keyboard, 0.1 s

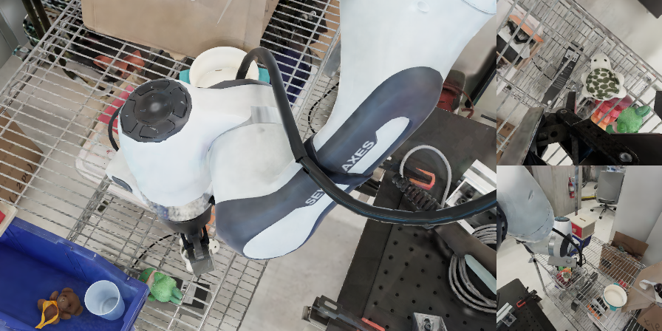R -77 764 274, 2 100 0, 27 -1 -96, 80. Camera 848, 0 89 46, 100 0 0

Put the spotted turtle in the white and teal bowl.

> x1
